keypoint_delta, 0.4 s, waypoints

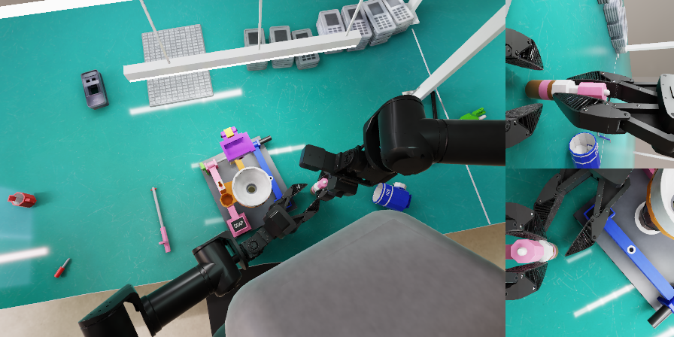R 189 797 171, -19 98 4, 24 1 97, 29. L 172 832 161, 72 26 64, 67 0 -75, 45. Camera 861, 0 96 27, 100 0 0

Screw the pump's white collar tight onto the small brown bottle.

R499500503512501523494500468 L483492482503500495497500502
